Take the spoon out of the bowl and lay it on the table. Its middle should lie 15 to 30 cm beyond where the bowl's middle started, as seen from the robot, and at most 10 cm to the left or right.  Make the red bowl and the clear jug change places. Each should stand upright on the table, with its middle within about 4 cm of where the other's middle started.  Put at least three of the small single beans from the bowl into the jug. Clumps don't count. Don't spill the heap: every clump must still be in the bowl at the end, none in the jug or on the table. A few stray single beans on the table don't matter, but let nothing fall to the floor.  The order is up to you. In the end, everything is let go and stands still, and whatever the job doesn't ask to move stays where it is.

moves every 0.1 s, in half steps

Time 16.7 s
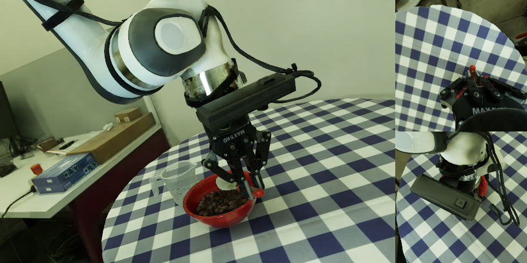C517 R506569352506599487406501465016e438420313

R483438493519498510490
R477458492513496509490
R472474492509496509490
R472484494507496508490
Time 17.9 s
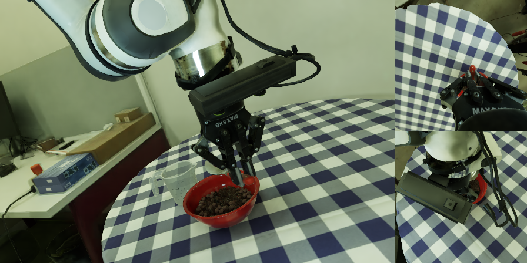C517 R504562351502600495407500464016e436415305

R502504501
R504504502
R504504502
R504504502
R504504502
R504504502
R504504502
R504504502
R504504502
R504504502
R504502502
R505502503
R505500503
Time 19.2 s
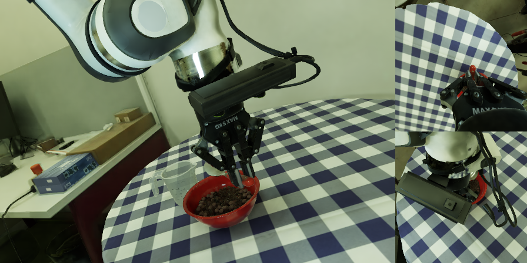C517 R503562351502600494407500464016e436415305

R505500503
hold
hold
R511500517
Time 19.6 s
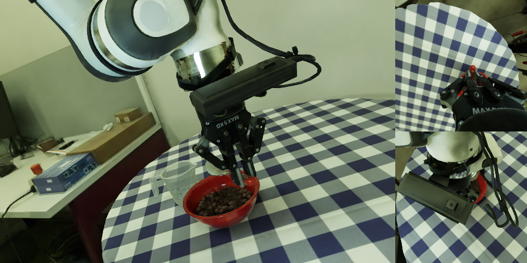C517 R504562351502600495407500464016e436415306

R522500535
R548500571
R567502601499498502490
R584512628502494505490
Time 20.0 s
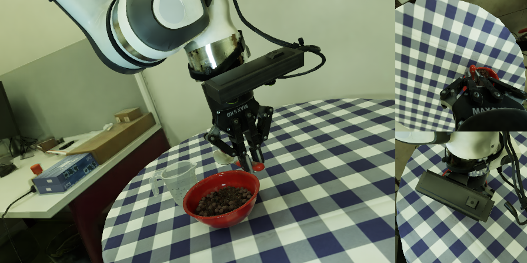C517 R511561361503600496407501463016e439419310

R593526644505490507490
R600544645511482510490
R601560642514476512490
R591572618514478512490
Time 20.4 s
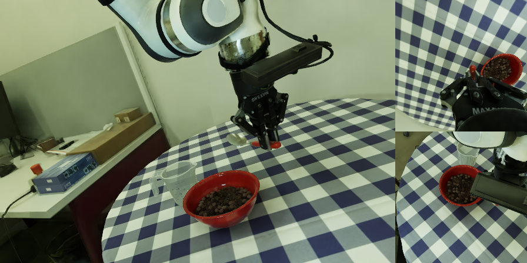C517 R522563379501600501410501457016e448429317

R580580601512480511490
R563584581509484509490
R549586569508488506490
R536584555506492506490
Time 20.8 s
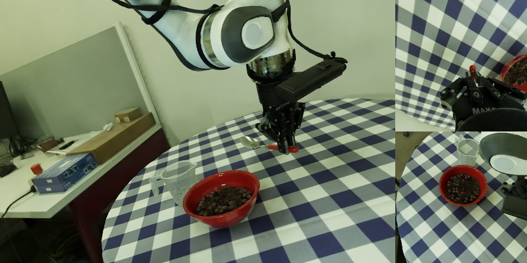C517 R532576392497600506413501450016e459446323

R526584545503494504490
R519568533503494504490
R514552525
R509530516501496503518
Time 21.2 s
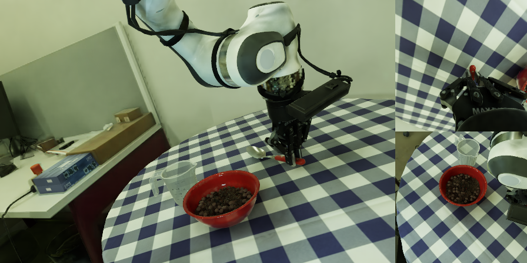C517 R535586396497600507414501449016e462456326

R506514510501498503518
R502504505499498502518
R498500504498498504509
R495500502
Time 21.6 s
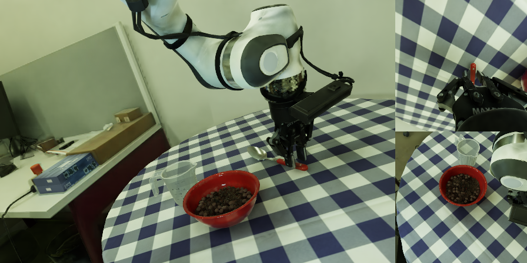C517 R536587397497600508414501449034e463458326

R495502502
R496502500
R496504500
hold
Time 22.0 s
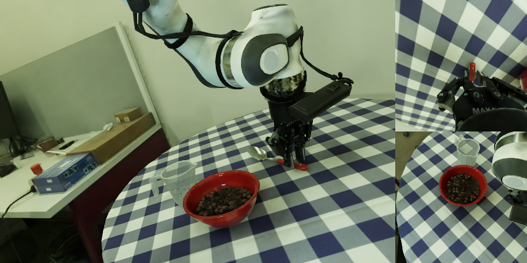C517 R535587398495600507414499449034e463459326

hold
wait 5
R501476498
R501454498
R493410496501498498500
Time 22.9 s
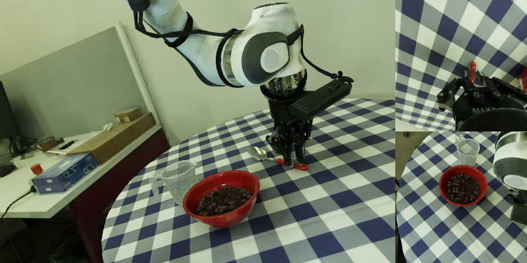C517 R536585398495600508414500448034e463457326

R485372494
R444358486499494497500
R405362475497492496500
R354386464496490495500
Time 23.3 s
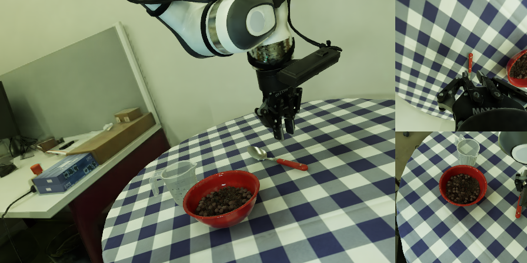C517 R534569401496600509416502446034e460448323

R320410455495488493500
R300432451497488489500
R293444447498490487500
R292458444499490486500
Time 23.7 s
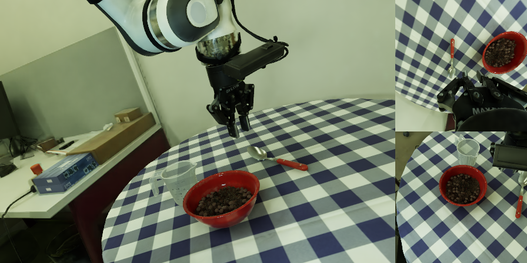C517 R506558399497600507422502437034e445428319

R296466442499490484500
R300474442499490484500
R304478444501492485500
R326486449503494486500
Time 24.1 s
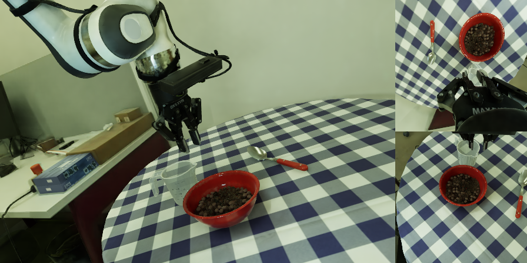C517 R477557395502600505428505431034e432418314

R348492454505494487500
R397512464506498489500
R438528472506502492500
R475532480506506494500
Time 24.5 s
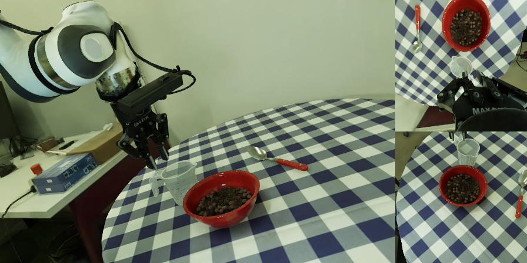C517 R460560392505600505432508427034e425414312

R496532486505506496500
R504522493505506496500
R504512497505506496500
R502504501506506497500
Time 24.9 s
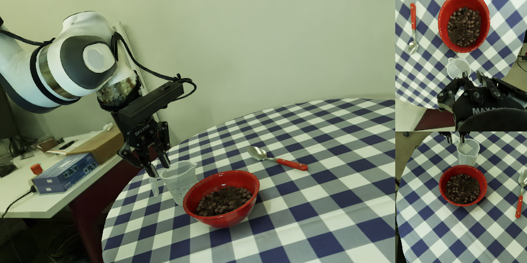C517 R460564390506600505432508427034e426415314

R501498503506508497500
R499496502506508497500
R500498500504508497500
R499498497504504497500
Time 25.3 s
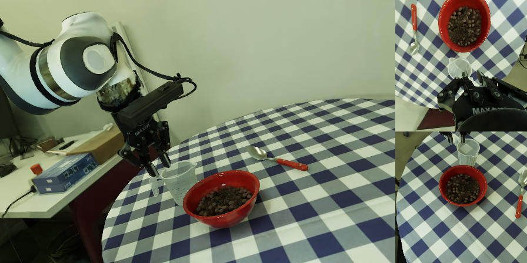C517 R460564391507600506431509429034e426415314

R497498496
R500498496
R500496496
R500496496
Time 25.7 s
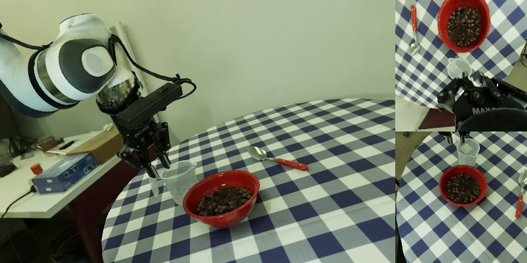C517 R460564391507599507430510429034e426415314

R501494498
R500494500
R500494500
R499496497
hold
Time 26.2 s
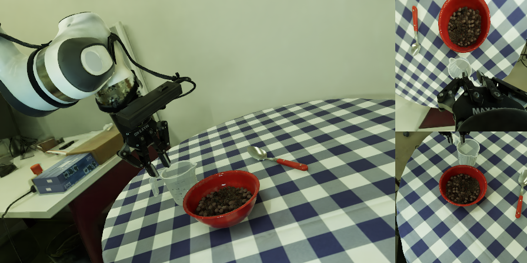C517 R460563391508599508430511429034e426415314

hold
R502514501
R503528504
R505544507
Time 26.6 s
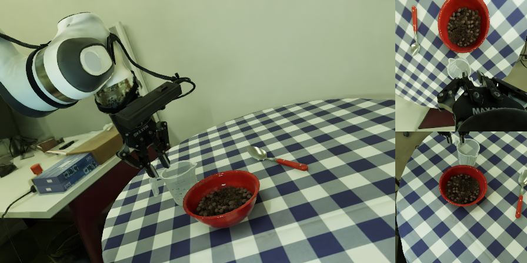C517 R460563390508599507430511429034e425415314

R507558513500502500500
R508558515
R509554518
R509540521
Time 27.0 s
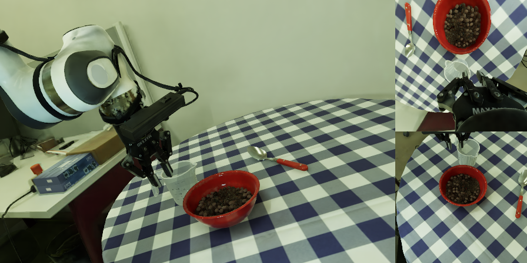C517 R460569389508599507430510429034e427418317

R509526521
R509518521
R509514518
R509514516
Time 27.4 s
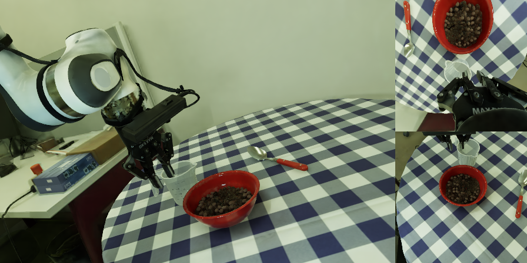C517 R460570390508599507430510429034e428419319

R508516515
R507514513
R503512511
R503508506
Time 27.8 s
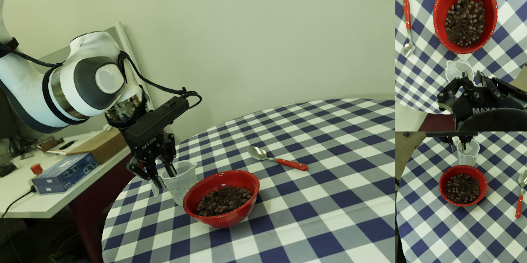C517 R461572392508599507430511430034e429420320

R501502503
hold
R499496497
R499496497
R499496497
R499496497
R499496497
R499496497
R499496497
R499496497
R499496497
R499496497
R499496497
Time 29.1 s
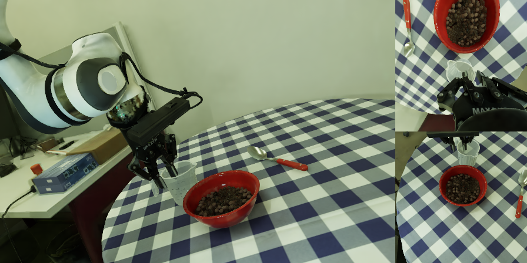C517 R461572392508599508430511430034e429420321

R499498497
R497500496
R498500495
R498500495
hold
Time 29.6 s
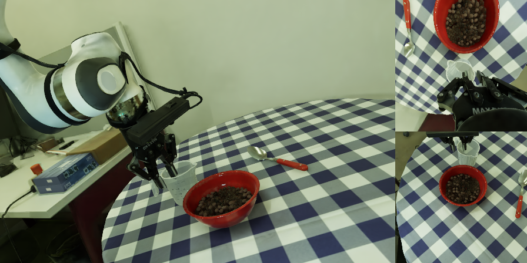C517 R461572392508599507430511430034e429420321

hold
R500500500500500500466
R500500500500500500466
R500500500500500500470
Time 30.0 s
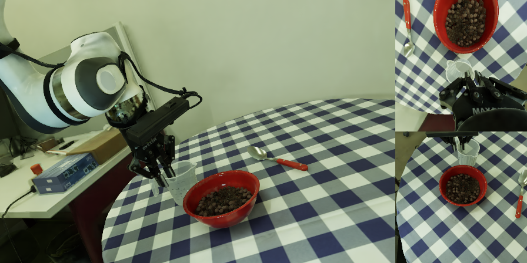C517 R461572392508599507430511430016e429420321

R500500500500500500479
R500500500500500500489
hold
hold
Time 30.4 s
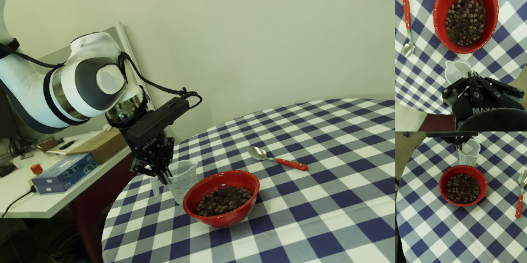C517 R461572392508599507430511430004e429420320

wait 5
R500486500
R500472500
R500458500
R497450496
R495454493
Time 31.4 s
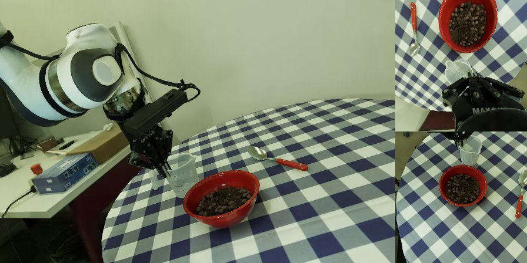C517 R462568393509599508430512430003e428418318

R493462492
R493478492
R493490492
R494498494
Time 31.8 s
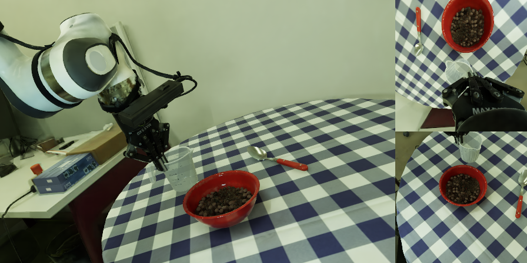C517 R462563392510599509430513430003e426416315

R494500494
R495500497
R495500497
R496500500
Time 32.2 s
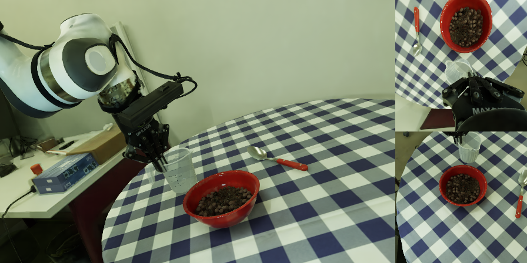C517 R461564392509599508429512430003e426416315

hold
hold
hold
hold
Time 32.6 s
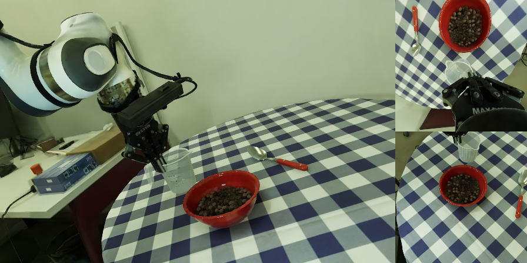C517 R461564391508599507429511430003e426415315

hold
hold
hold
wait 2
R509498516500510500497
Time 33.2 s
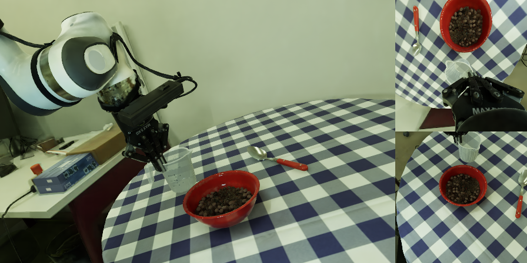C517 R461563392508599507430511430003e426416315

R519496533500520500497
R541494567500540500497
R558496596500556500497
R574508625500568500497
